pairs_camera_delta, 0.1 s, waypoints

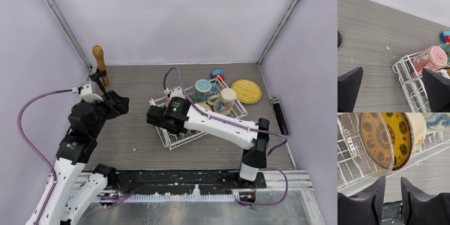R 87 30 708, 30 -23 93, 89 -27 -36, 24. L -210 -45 685, 14 -71 69, 91 -18 -37, 89. Camera 856, -2 -49 -87

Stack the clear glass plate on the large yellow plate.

R: position x=+5 y=-6 z=+20 rotation rx=+0.1 ry=-0.4 rz=+0.4 grip=+1 | L: position x=+0 y=+0 z=+0
